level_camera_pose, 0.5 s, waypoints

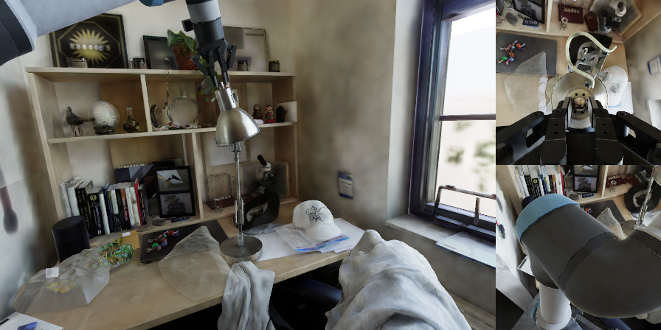R -76 -119 744, 10 87 49, 90 -29 33, 23. Camera 518, -1 19 98, 100 6 0
R481470436510587549590471533023

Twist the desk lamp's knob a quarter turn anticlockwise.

R479454427510587549590471533060
